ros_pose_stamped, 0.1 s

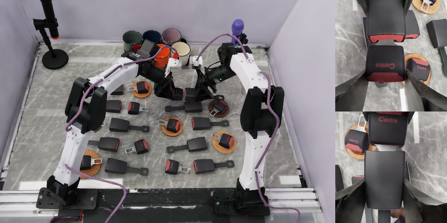R 399 -141 124, -13 76 -64, 98 0 -20, 49. L 402 -51 120, -16 -86 -48, -97 5 23, 51. Camera -165 12 963, 49 -4 -87, 2 -100 6
right_pose: {position: {x: 0.3990, y: -0.1411, z: 0.1242}, orientation: {x: -0.669, y: -0.608, z: -0.232, w: 0.359}}
right_gripper: {position: 0.0494}
left_pose: {position: {x: 0.4025, y: -0.0515, z: 0.1203}, orientation: {x: 0.633, y: -0.582, z: 0.271, w: 0.433}}
left_gripper: {position: 0.0509}

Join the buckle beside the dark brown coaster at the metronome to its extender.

right_pose: {position: {x: 0.4401, y: -0.1492, z: 0.0980}, orientation: {x: -0.644, y: -0.628, z: -0.266, w: 0.347}}
right_gripper: {position: 0.0054}
left_pose: {position: {x: 0.4427, y: -0.0568, z: 0.0996}, orientation: {x: 0.636, y: -0.602, z: 0.295, w: 0.382}}
left_gripper: {position: 0.0090}
